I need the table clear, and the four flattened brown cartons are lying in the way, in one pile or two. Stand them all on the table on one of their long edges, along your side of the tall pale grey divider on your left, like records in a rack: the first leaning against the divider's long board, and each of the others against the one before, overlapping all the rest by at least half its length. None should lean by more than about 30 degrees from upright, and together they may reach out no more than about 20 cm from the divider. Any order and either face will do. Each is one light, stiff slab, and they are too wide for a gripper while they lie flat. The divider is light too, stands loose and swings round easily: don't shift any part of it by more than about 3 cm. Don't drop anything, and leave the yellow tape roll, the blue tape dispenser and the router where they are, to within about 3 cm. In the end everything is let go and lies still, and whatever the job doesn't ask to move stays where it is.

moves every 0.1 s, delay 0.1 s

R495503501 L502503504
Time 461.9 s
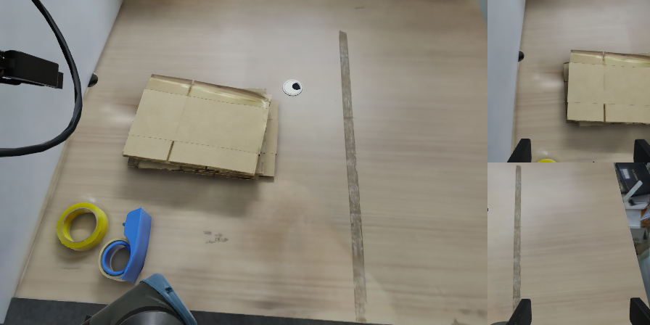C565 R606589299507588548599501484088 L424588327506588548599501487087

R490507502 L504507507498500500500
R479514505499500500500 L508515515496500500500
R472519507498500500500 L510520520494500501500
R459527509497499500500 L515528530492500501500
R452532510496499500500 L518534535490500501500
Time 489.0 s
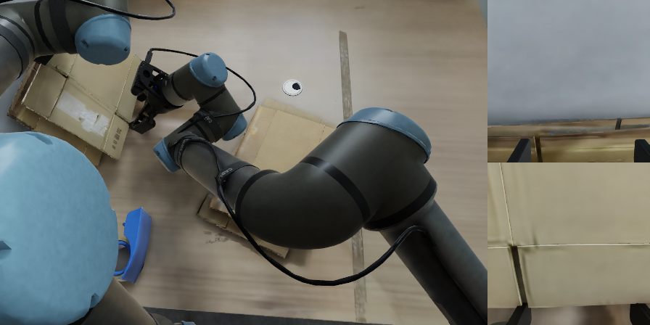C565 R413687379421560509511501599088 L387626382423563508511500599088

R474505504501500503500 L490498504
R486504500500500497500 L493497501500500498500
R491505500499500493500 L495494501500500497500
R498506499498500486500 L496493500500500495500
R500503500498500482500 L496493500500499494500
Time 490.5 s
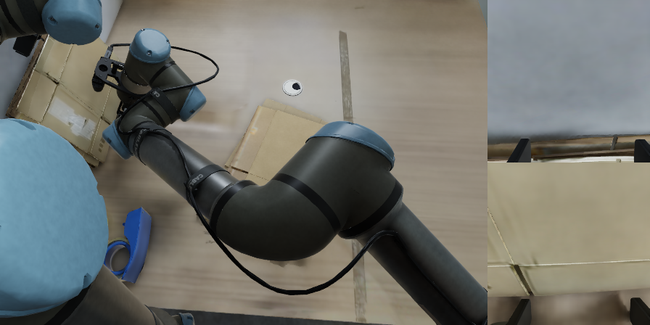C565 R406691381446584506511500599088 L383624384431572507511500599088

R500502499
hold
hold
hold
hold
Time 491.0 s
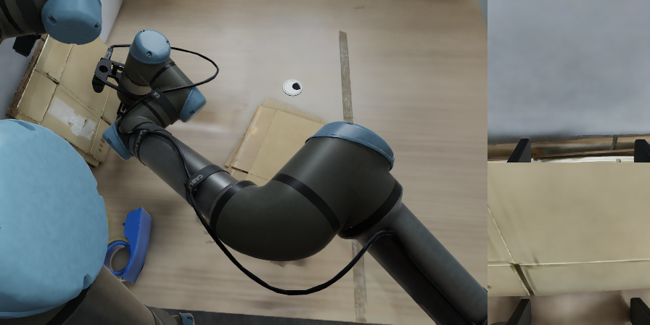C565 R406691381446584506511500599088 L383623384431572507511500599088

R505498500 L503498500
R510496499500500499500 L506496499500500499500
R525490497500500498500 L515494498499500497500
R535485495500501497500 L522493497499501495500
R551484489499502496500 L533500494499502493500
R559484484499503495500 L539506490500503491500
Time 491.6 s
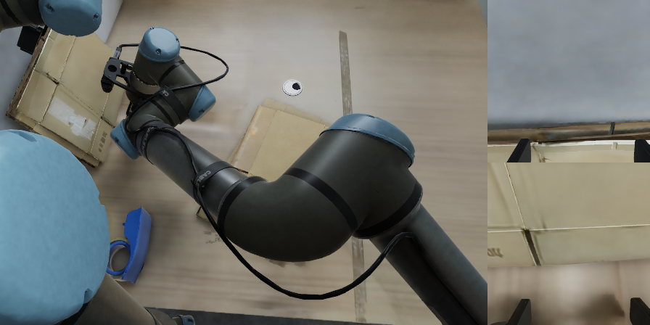C565 R415689379449586505511501599088 L388621383434575507511501599088

R569487477499503493500 L547519486499503489500
R572488474500504493500 L550527484498504488500
R574489471500504492500 L552533483497505488500
R574489470499505493500 L552534482498505488500
R573486469499505493500 L551534482498505488500
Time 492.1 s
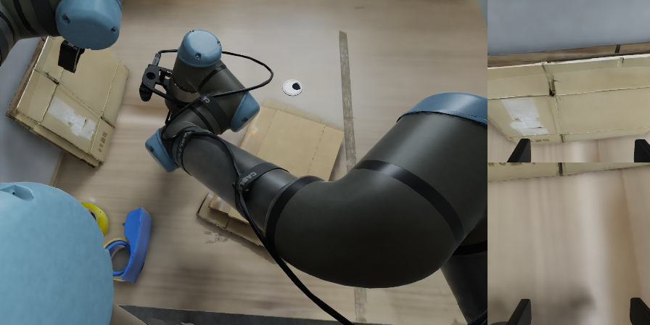C565 R443685369458590506516501599088 L407629377447584508516500599088

R574484470499505493500 L551534482498505488500
R573482470499505492500 L551533483497505488500
R573483470498505492500 L552533483497505488500
R573486469498505493500 L552533482497505488500
R574489469498505493500 L551533482497505488500
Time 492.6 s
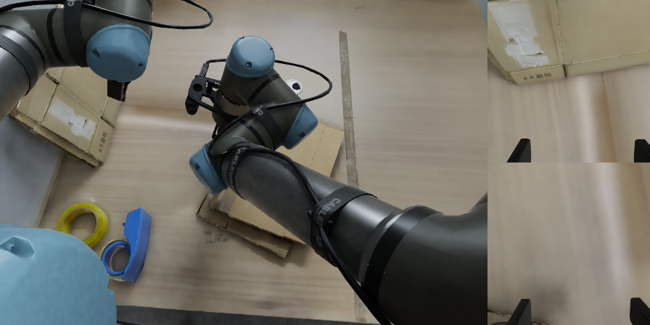C565 R479678353471595507524500597088 L432646368466594508524500597088

R575493468498505493500 L552533482496505488500
R575496468498505492500 L552534482496505488500
R575498468498505492500 L553535481496505488500
R575498469498505492500 L552535481496505488500
R575498468498505493500 L553535481496505488500
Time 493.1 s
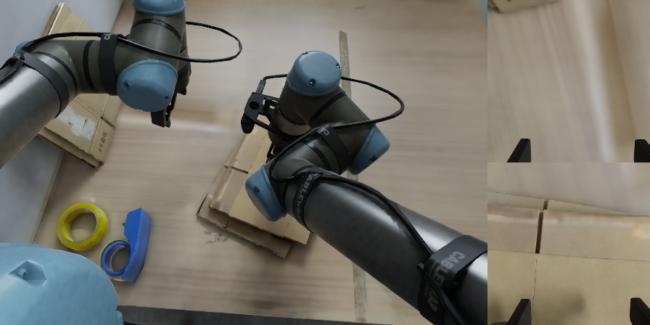C565 R512676338483598505532500595088 L455660360485599505532500595088

R575498468497505493500 L552535481495505489500
R567498471497504493500 L547532482495504490500
R559498475498504494500 L541528484496504491500
R542499482499502496500 L529521488497503493500
R530499487499502497500 L521515492498502495500
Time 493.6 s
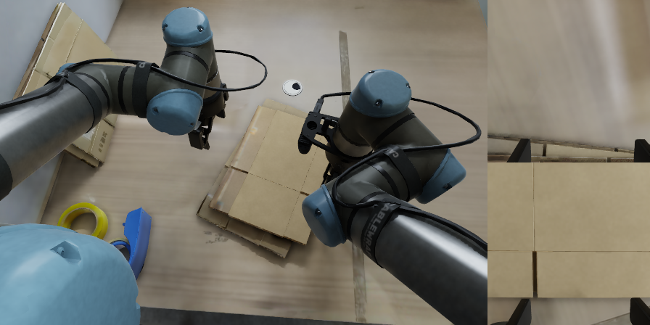C565 R540676326493600502538500593088 L475672353501600499538500593088

R514499494 L510508496
R506499497 L505505497
L501503498
L501502498
L501502499
L500502499
L500502499
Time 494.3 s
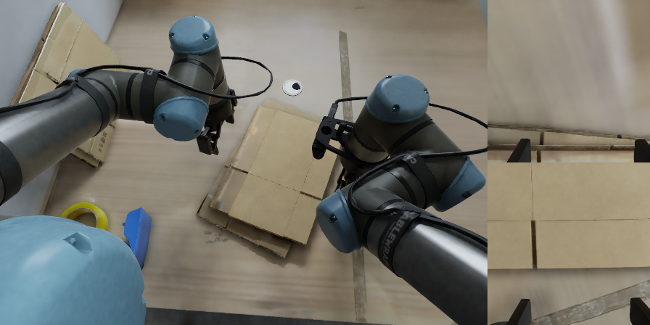C565 R548676322496600502539500592088 L480676351505600498539500592088

hold
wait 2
R500504500 L500505500
R500509499 L500509499
R500520498 L500519498
R500527497 L500526497
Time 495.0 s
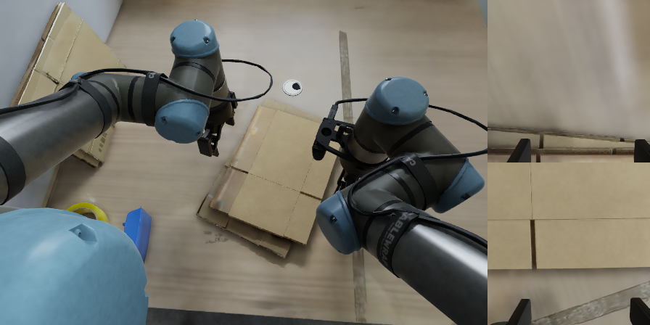C565 R548677322496600502539500592088 L480678351505600498539500592088

R499529498 L501528497
R499526499 L502526497
R495518501 L505516497
R492511502 L507510496
R488503504 L510502496
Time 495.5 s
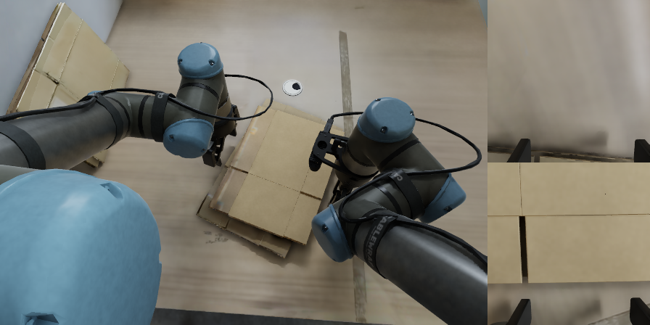C565 R547688321496600502540500592088 L481689349505600498539500592088

R488501505 L511502495
R490499505 L510499496
R493499503 L507498498
R495494502 L503494499
R496490502 L503489500
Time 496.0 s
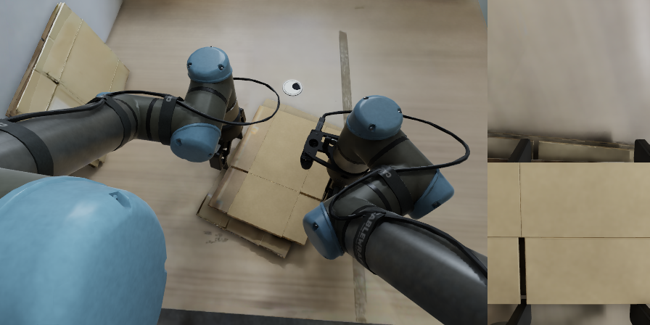C565 R544688323496600501540500592088 L485689348505600498539500592088

R496488502 L502487500
R497489502 L502488500
R497493502 L502493500
R497495502 L502496500
R497498502 L502498501
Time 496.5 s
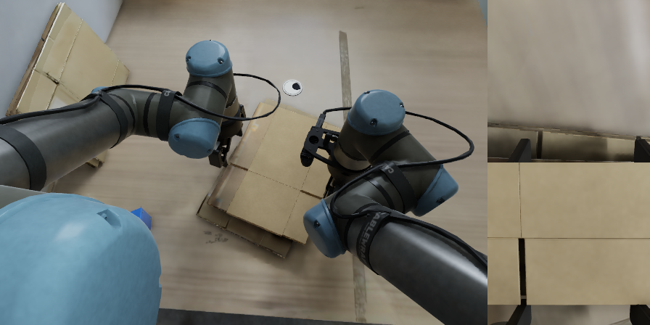C565 R544685323496600501540500592088 L485685348504600497539501592088

R497498502 L502498500
R497498502 L502498500
R497498502 L502499500
R497498502 L502499500
R497498502 L502499500
R495496503 L500497500
R492495504 L498494501
R480493510501498502500 L485490504501499501500
R469493515502497504500 L473487508501498502500
R450495523503496506500 L454481512502496505500
R439498527503495508500 L443476514502495507500
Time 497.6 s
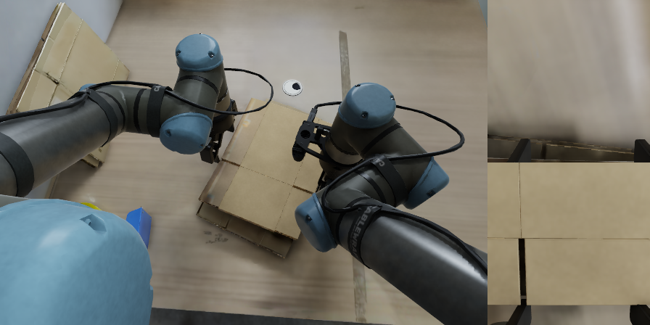C565 R537683326494600502538500593088 L478682350502600499538500593088

R428500532504494511500 L435468517504495510500
R426500533504494513500 L435464517504495512500
R423500533505494515500 L435459517505494514500
R422499534505494516500 L437456516505494515500
R421498534506493517500 L440456516505494516500
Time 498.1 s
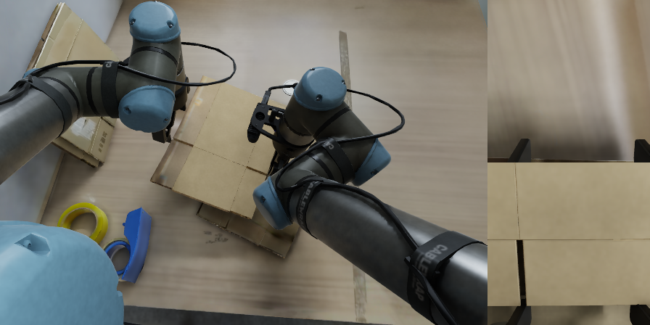C565 R507684340477597506530501595088 L448667358483599504529501596088

R421498534505493517500 L442456516504494516500
R420498533505493517500 L445458516504494516500
R420498533504493517500 L448459515504494516500
R420498533504493517500 L452462516503494517500
R421498533503493517500 L454464516503494517500
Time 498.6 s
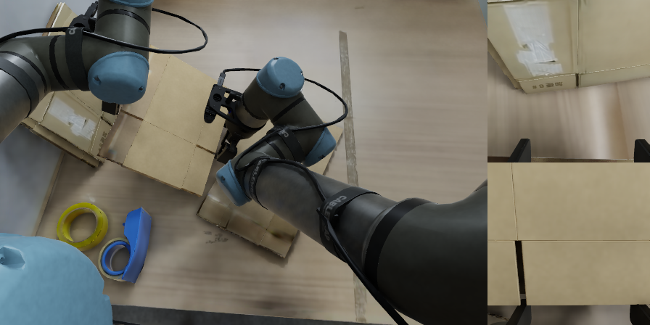C565 R474684355453588509520501598088 L422647365457590509520500598088

R421498532503494517500 L457468518502494517500
R421497532503494517500 L459469518502495516500
R421499532503496517500 L462474521502496516500
R421500532503496517500 L464477523502497516500
R427502528502498516500 L469484523501498515500
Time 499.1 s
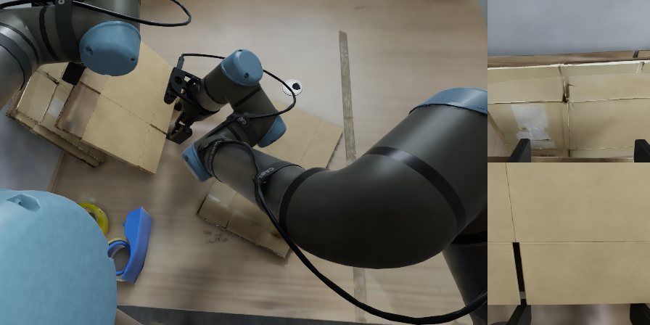C565 R443685369433574508513501599088 L404633373436577508512500599088

R432502525502499515500 L472488522501499514500
R445504518501500512500 L478495516500500510500
R454504514502500510500 L482498512500500507500
R470503507501499505500 L488499506
R478503504 L490499503
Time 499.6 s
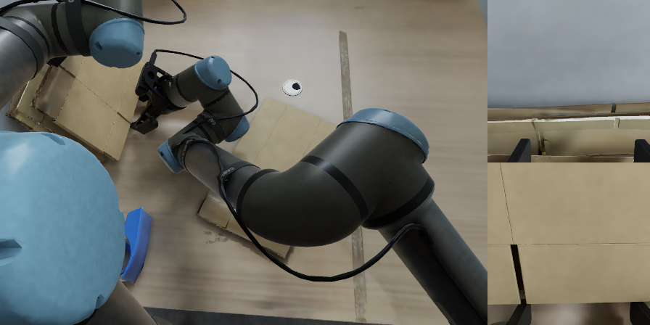C565 R416688380420559509512501599088 L393628382422562508511500599088

R488503500500499496500 L493497501500500498500
R493505500500500493500 L494496501500500496500
R499507499499500486500 L495494501500500494500
R500503500498500482500 L496494500500500493500
R501502499498499479500 L497495500500500493500
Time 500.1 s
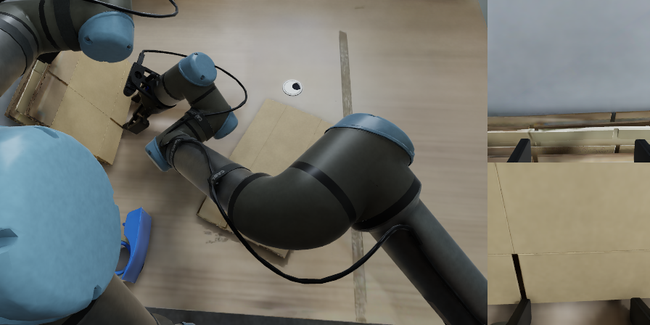C565 R410690381424564508511501599088 L390627383424564508511501599088

R502501499498500479500 L497496500500500493500
R501501499499500484500 L497497500500500495500
R500500500499500489500 L498497500500500496500
R499499500500499496500 L499497500
L499497500
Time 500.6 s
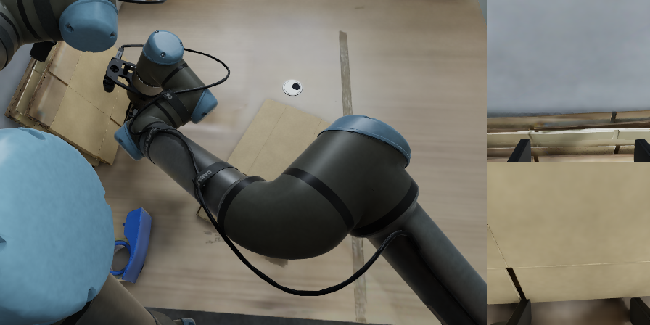C565 R411691381445583506512501599088 L389626383430571508511500599088

R499503499 L498498500
L498498500
L499498500
hold
hold
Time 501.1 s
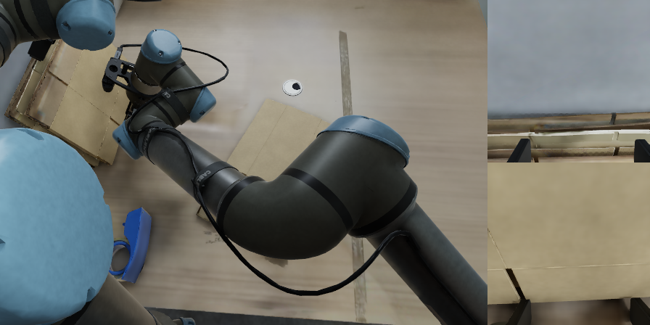C565 R411691381446584505511501599088 L388626383431572508511500599088

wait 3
R506497499 L503498500
R511495499500500499500 L507496499500499499500
R526491496500501497500 L516494498499500497500
R536486495500501496500 L523494496499501495500
R554485486500503495500 L534502493499503492500
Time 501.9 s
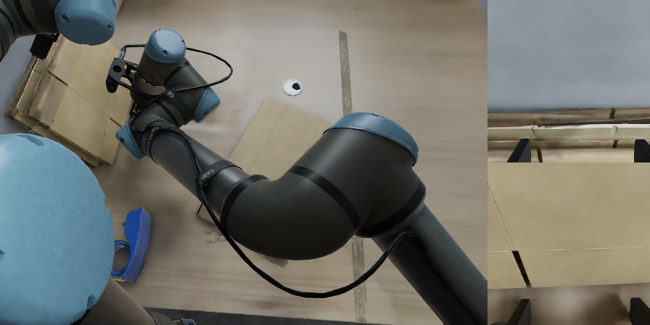C565 R414691380447585505511501599088 L390625383432573507510500599088

R562485482500503494500 L541510490499503490500
R571489473499505493500 L549524487498505488500
R573491470499506492500 L552532485498506487500
R576493466499508492500 L554538483498507487500
R576493466499508491500 L554538482497507487500
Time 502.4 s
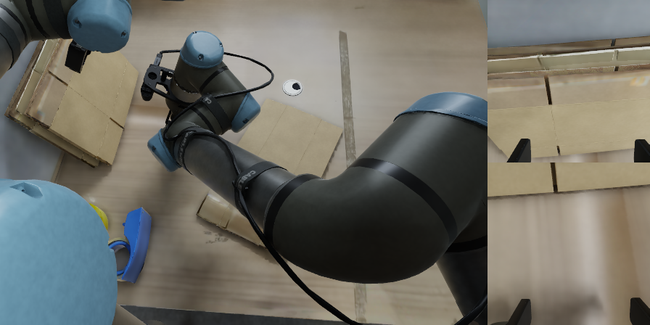C565 R446686368457590507517501598088 L411632377447584509518500598088

R576492465498507492500 L555539482497507487500
R575490465498507492500 L555539482496507486500
R576489465498507492500 L554538483496507487500
R576489465498507491500 L554538482496508487500
R576492465498507491500 L554538482496507487500
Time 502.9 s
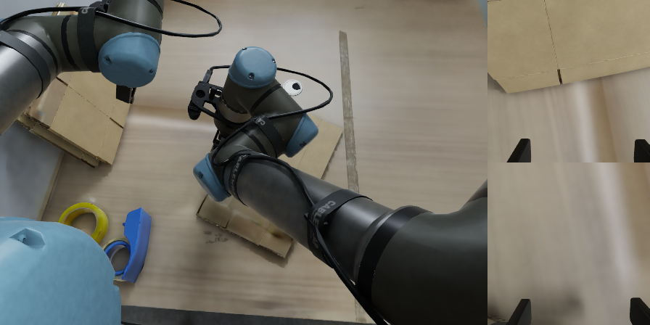C565 R479683352471595508528500596088 L436649369466594509528500596088

R576494465497507492500 L554540481495507487500
R576497464497508492500 L554539482495507487500
R577498464497507492500 L555540481495508487500
R576498463497507491500 L555540481495507487500
R577498464497507492500 L555540481494507488500
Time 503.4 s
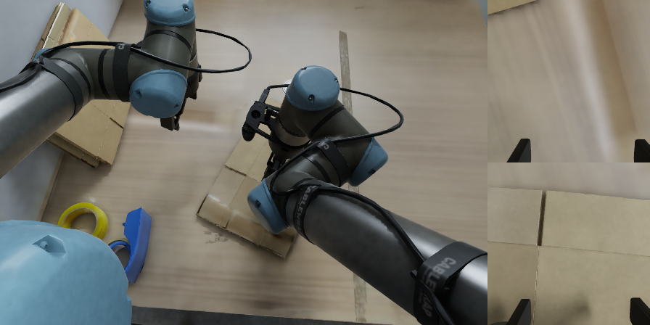C565 R513681335484599506539500592088 L460666361488599505539500592088

R569498467497507493500 L549536483494506489500
R562499471497506494500 L544532484494506490500
R543499479498504495500 L531523488496504493500
R531499485498503496500 L522517491497503495500
R514499493 L510509496
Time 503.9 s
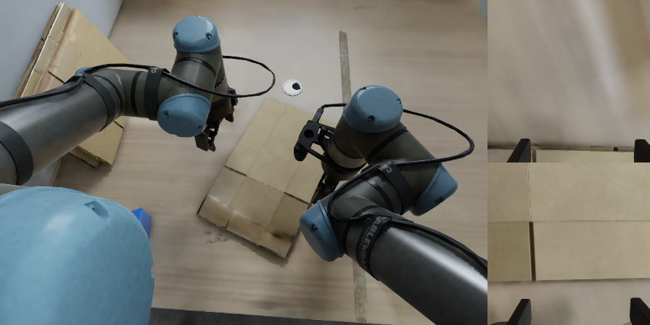C565 R540681322495600503546500589088 L479679355503600498546500589088

R507499497 L504505497
R502500499 L501503498
R502500499 L500502498
L500502499
L500502499
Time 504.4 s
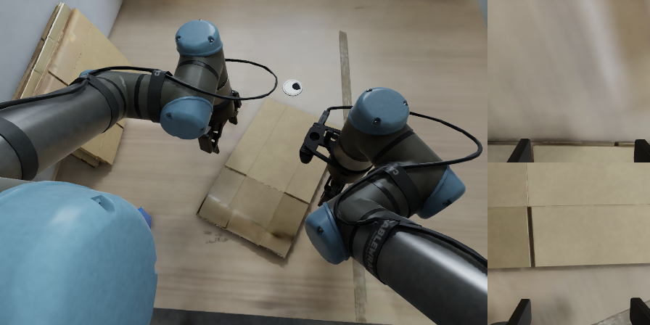C565 R543681321496600502547500588088 L481681354505600497547500588088

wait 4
R500504500 L500504499
R499509500 L499509499
R498519500 L498519499
R497526500 L497526499
R496528500 L497527498
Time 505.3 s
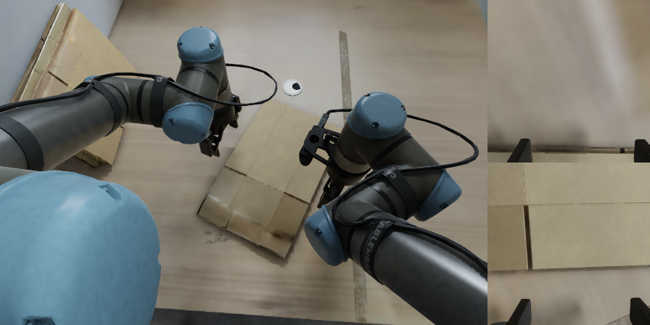C565 R543684321496600502548500588088 L481685353505600497547500588088

R495525500 L498524498
R493516502 L502514497
R491509503 L506508496
R489503505 L509502495
R488501506 L511501495
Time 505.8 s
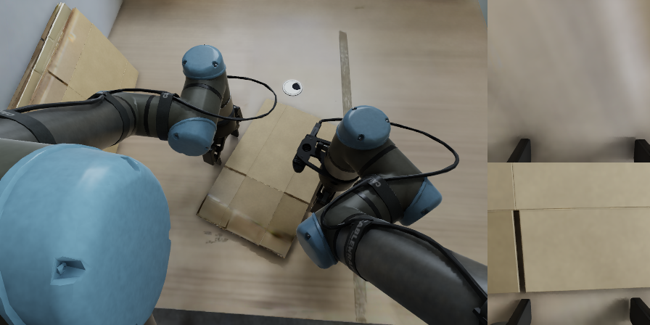C565 R540693321496600502548500588088 L482693352504600497547500588088

R490499506 L508499496
R493498504 L506498497
R496494502 L503494499
R496490501 L503489499
R496488502 L502487500
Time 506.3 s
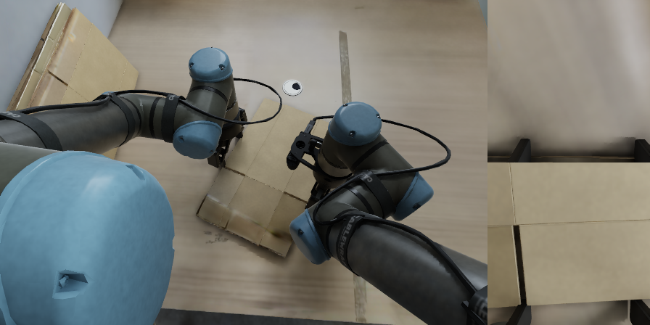C565 R538692323497600501548500588088 L484692350504600497547501588088

R496489502 L502488500
R496493502 L502493500
R496495502 L502496500
R496498502 L502498501
R496498502 L502498501
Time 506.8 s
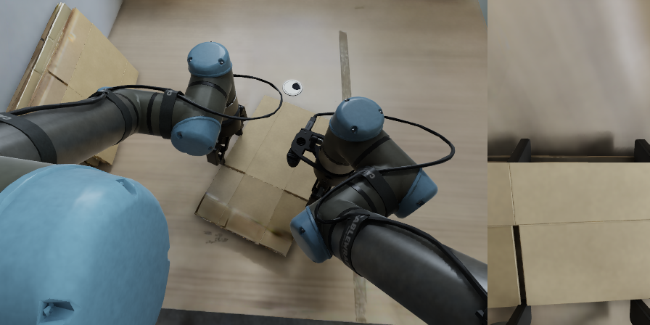C565 R538689323497600501548500588088 L484689350504600497547501588088

R496498502 L502498501
R496498502 L502498500
R496498502 L502498500
R496498502 L502498500
R494496503501499501500 L501496501
R492493504 L499493501
R480489510502497503500 L486485504501498501500
R469486515502496504500 L474480507502496502500
R450487524503494507500 L455472511503494505500
R440490528503493508500 L444469514504493507500
R429495533505491512500 L435462515505493511500
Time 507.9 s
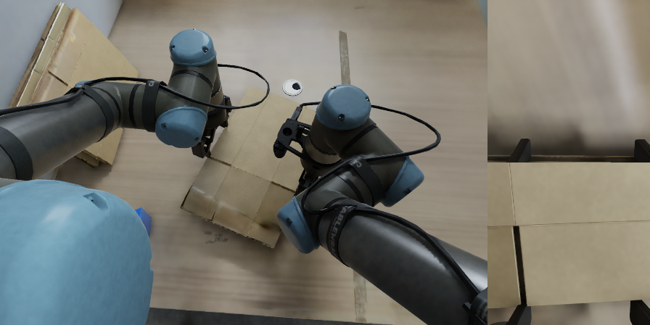C565 R527685328492600503543500590088 L472682353499600500542501591088

R425497535506491514500 L434459516506492513500
R422498536507491517500 L435456516506492516500
R420498536506491518500 L437455516506491516500
R420497536506491518500 L441455515505492517500
R418497537505490518500 L442455515505491517500
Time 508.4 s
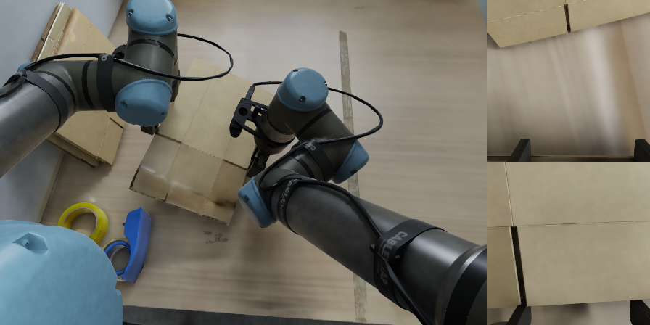C565 R499685343472596509533500594088 L445665360478597507532501595088

R418497537505490519500 L446457515505491518500
R418497536505490520500 L449459515505491518500
R418496535505491520500 L454461516504492518500
R419496534504491519500 L457463517503492518500
R419497534503492519500 L461469521503493519500
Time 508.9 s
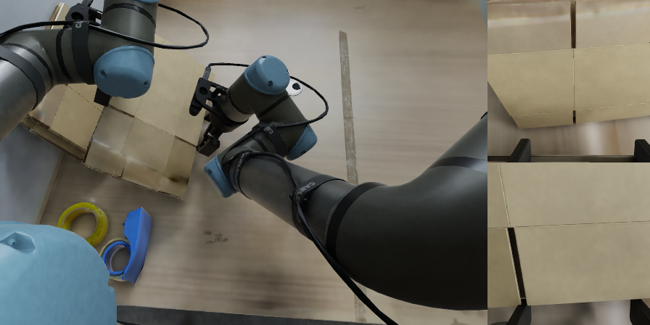C565 R461685361443582510518501598088 L417643368447584509517500598088

R420499534503494519500 L463473523502495519500
R424501532503496518500 L467480525502497517500
R428502529503498517500 L471485524501498515500
R440504522502499514500 L476492520501499512500
R449504516501499511500 L480496515501500509500
